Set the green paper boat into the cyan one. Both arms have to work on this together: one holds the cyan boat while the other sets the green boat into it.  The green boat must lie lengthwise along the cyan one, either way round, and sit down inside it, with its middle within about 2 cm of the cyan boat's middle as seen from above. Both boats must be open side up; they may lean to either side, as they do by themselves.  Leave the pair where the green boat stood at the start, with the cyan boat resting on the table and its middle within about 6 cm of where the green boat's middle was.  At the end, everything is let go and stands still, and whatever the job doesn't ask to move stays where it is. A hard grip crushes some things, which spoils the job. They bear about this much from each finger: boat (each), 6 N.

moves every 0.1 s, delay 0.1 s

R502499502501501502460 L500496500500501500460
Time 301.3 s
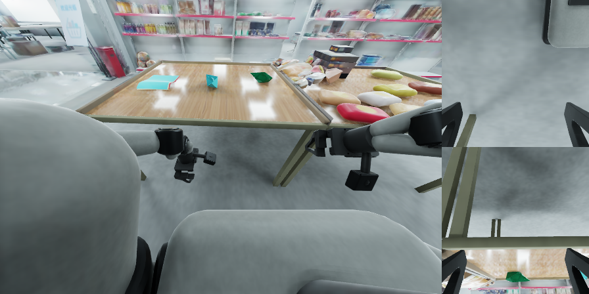C546 R576569316500581558400499502089e615564228 L468615321501600502500502400089e413529267

R503497504503500505460 L498493499500502500460
R509494509505502510460 L498484500500505498460
R513490512508503513469 L496477500499507498469
R515488514509503515485 L495471501500508498485e502470482
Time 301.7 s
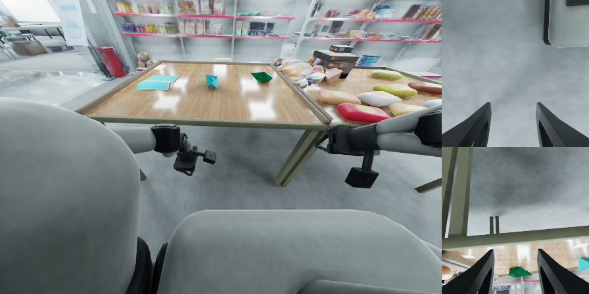C546 R579567319494578562401489504033e614566227 L468611322503600502494502400033e413525265

R515487514510503517500 L496471500500508498500e504469481
R516486514510503517500e491525505 L494470503500507498500
R516486514510503516500e491524507 L492470504500507498500
R516484515511503516500 L493471501500508498500
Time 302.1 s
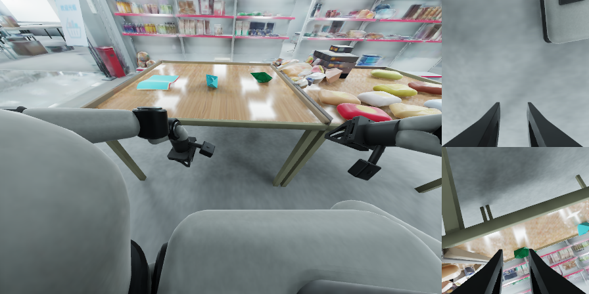C546 R585564324479567572407464506023e611574226 L468599322508600502480503402023e413516258

R516485514510503516500 L493472500500508498500
R515487515510504517500 L495472500500507498500
R516485515510504517500 L494472501499507498500e506484484
R516485515510503517500 L493472501499507498500e506485485
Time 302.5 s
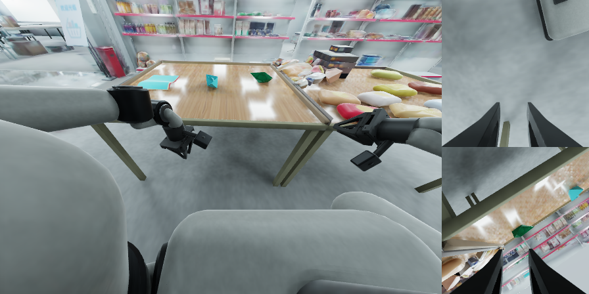C546 R592559330470550581418443505023e607582229 L468588323512599501468505405023e414510251

R517485515510504517500 L494470503500508498500
R515485515510504517500 L498470502501509497500
R516485515510504517500 L494472501500507497500
R517485515510504517500 L493472501499507498500
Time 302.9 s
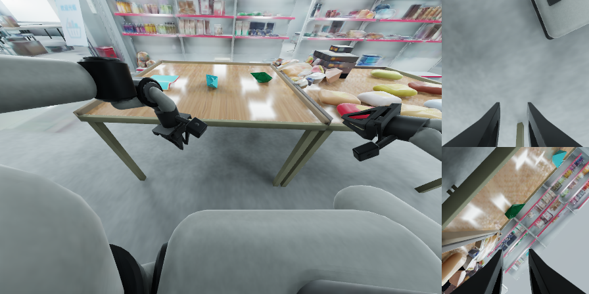C546 R599554337465531588435424501023e603588233 L467576324516599500456507411023e415506247

R517485514510504517500 L494472501500508498500
R515485514510503516500 L495473501500508498500
R514486515509503516500 L494473501499507498500
R505489515503502516500 L493476504499507497500
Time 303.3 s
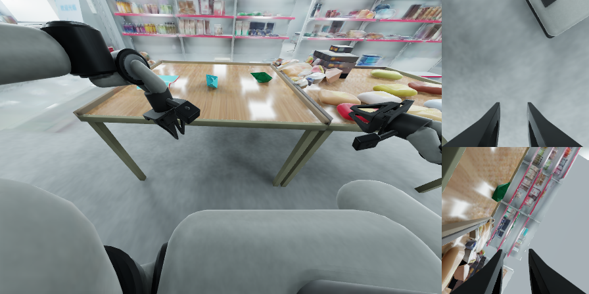C546 R606550342465511593455411493023e600592237 L466565324519598498445509417023e416504245

R496492515498501515500 L492479505500507497500
R485495515492499514500 L491484507500507498500
R477497515488498513500 L491487508499507498500
R475498515486497512500 L491489509498506498500
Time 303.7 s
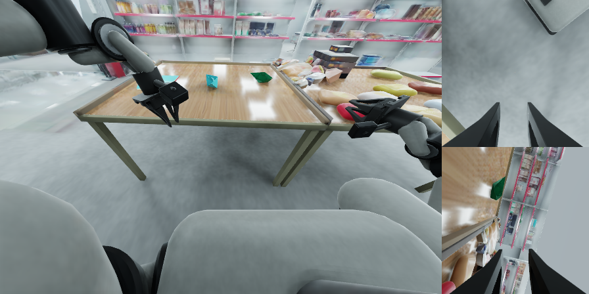C546 R605548349466508594477403500023e600593239 L463556327522597497437512424023e416503246

R475499515486496512500 L490489509499506498500
R475499515487496512500 L491488509499507498500
R474498515487496512500 L490488509499507498500
R474498515486497512500 L491488509499507497500
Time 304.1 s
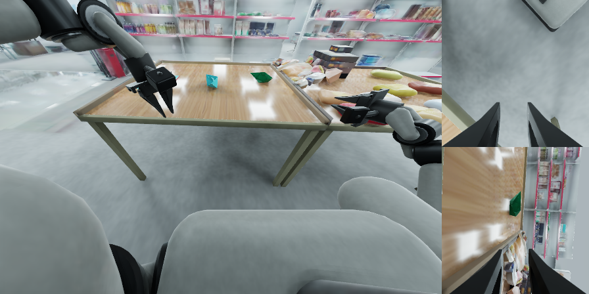C546 R597549355460520589496402520023e603590242 L459550331525597494430514430023e416504251

R475497514487497512500 L491489509499507497500e504500513
R474497514487496512500 L490489509499507498500e505499514
R475498514486496512500e514482513 L491487509500507499500
R475496514487496512500e514480514 L493484510501507498500
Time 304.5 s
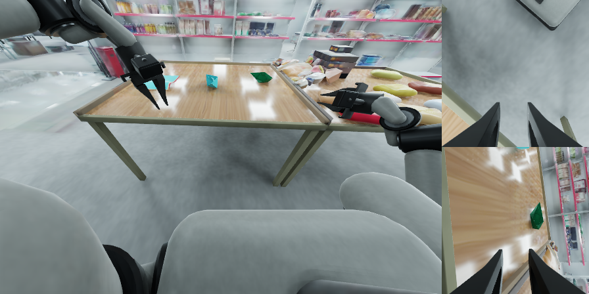C546 R589550361452529583514409539023e606587247 L455546335528596491424516437023e418504257

R474496514487497511500 L492484510500507499500
R474497514487497512500 L494477512502508499500e544461521
R474496513487496512500 L496470514504509500500e538462523
R477494514487497513500 L496471514503509500500
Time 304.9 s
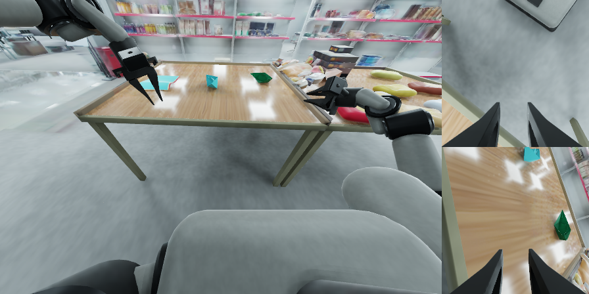C546 R579553368443535575528423557023e610581252 L451544338531594487419519445023e430496264

R480488515487498513500 L496476511503507500500
R487488509493499507500 L496485507499505500500
R487487509493499507500 L493486506498505499500e506478517
R483490512489498510500 L491486507501505499500
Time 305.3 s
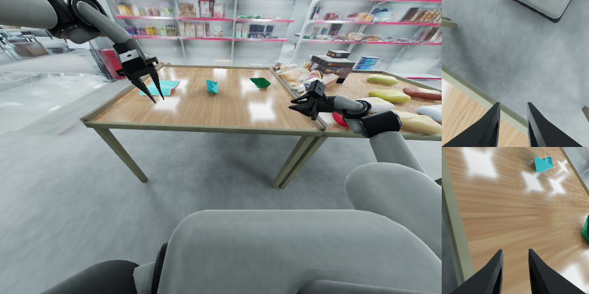C546 R572562373436537567537438569023e610580257 L450547342532594488415522453023e437496272

R486494508492498508500e501466507 L493487506498505499500
R489486509494499508500 L494487505500504500500
R492488506496499505500 L493490504497504499500
R488492506493498506500 L494489505499503500500e494483510
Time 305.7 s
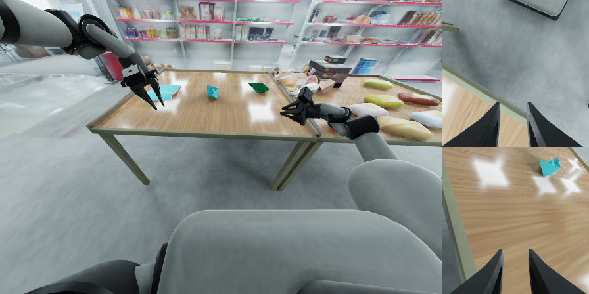C546 R567573376431538561542452577023e609580260 L448554345532594487412524458023e438500277

R494488505497499504500 L494492502497503500500
R493491504497499504500 L493492501497502499500
R492490506497500505500 L490492502497503500500
R489493507495499506500 L492490504498504500500
